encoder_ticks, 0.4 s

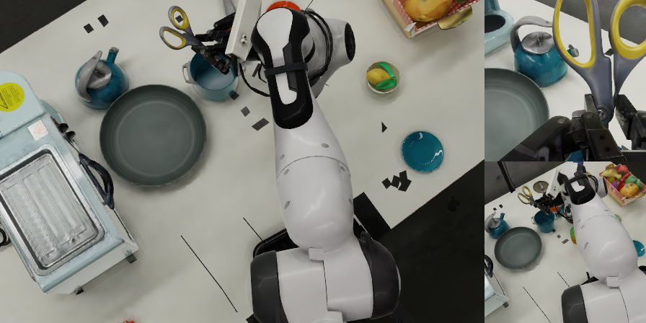R joints -31 54 -3 -65 73 118 70, 789 -303 182, 68 53 -51, 62 -78 2, 23. Camera 315 -61 1281, 19 -14 -97, -60 -80 0
1690,2661,2010,1306,2877,3390,2839,23

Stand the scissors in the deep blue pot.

1683,2670,2018,1320,2885,3387,2855,0
